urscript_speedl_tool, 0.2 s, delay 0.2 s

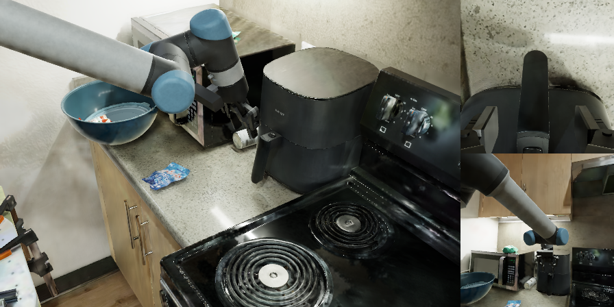R 35 579 967, 27 95 18, -61 2 79, 52. Camera 787, 0 56 83, 100 0 0

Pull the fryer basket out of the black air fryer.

speedl(in_tool([0.001, 0.002, 0.001, 0.00, 0.01, 0.00]), a=5)
rq_move(99)
